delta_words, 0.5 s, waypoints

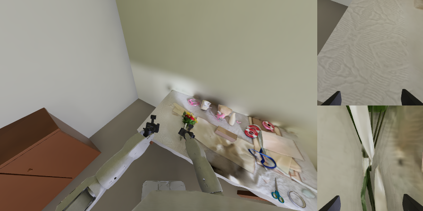R 253 857 388, 6 84 54, 83 26 -50, 64. L -42 717 398, 13 71 69, 98 0 -18, 62. Base. Camera 909, 0 75 66, 100 0 0

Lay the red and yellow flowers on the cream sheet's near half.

R right 2 down 28 away 6 tipaway 0 close 1 L right 0 tipaway 0 open 1
